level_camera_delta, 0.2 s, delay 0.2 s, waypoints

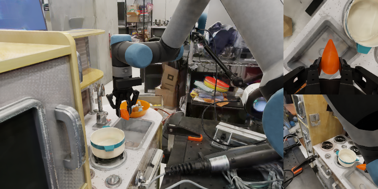R -73 368 770, 1 100 -1, -90 0 -43, 33. Camera 483, 0 36 93, 100 0 0

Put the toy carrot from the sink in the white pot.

R458499424501510501467
